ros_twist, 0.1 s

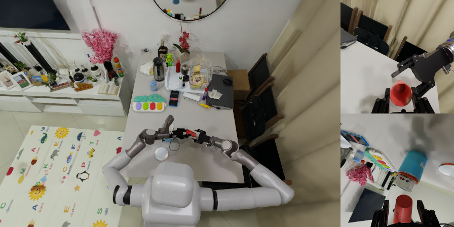R 412 -143 211, 48 70 -53, -87 28 -42, 51. L 414 -93 235, 23 -95 -22, -87 -30 39, 38. Camera -85 9 1313, 51 2 -86, 5 -100 1

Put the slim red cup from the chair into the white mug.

right_twist: {linear: {x: -0.014, y: -0.145, z: -0.027}, angular: {x: -0.02, y: 0.02, z: -0.30}}
right_gripper: {position: 0.057}
left_twist: {linear: {x: 0.061, y: 0.149, z: 0.011}, angular: {x: 0.95, y: -0.06, z: -0.26}}
left_gripper: {position: 0.000}
